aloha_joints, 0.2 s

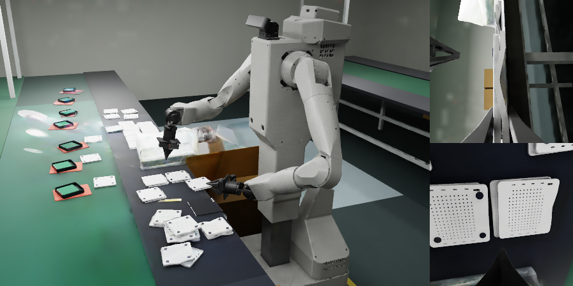R joints -30 -37 45 105 54 -44 93, 541 -144 116, 18 0 -98, 98 1 18, 0. L joints 17 47 -82 -102 -49 24 -31, 375 -1 10, 73 -68 -5, -4 3 -100, 13. Camera 972 1695 876, -33 -88 -34, -94 35 0
[0.293, 0.816, -1.436, -1.776, -0.849, 0.421, -0.540, 0.14, -0.522, -0.646, 0.787, 1.838, 0.934, -0.767, 1.622, 0.00]

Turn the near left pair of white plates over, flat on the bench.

[0.323, 0.862, -1.430, -1.859, -0.849, 0.411, -0.465, 0.00, -0.522, -0.646, 0.787, 1.838, 0.934, -0.767, 1.622, 0.00]
